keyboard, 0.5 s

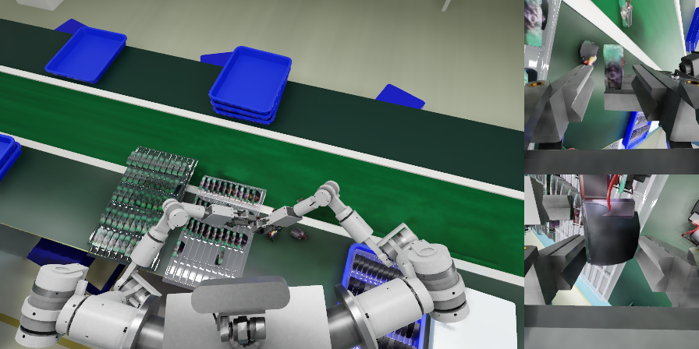R -13 1264 437, -64 77 -7, 76 64 10, 46. L -59 1230 466, 76 64 10, 64 -76 8, 38. Camera 1399, 0 87 49, 100 0 0

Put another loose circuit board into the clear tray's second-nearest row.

R> a18 r14 s2 x6
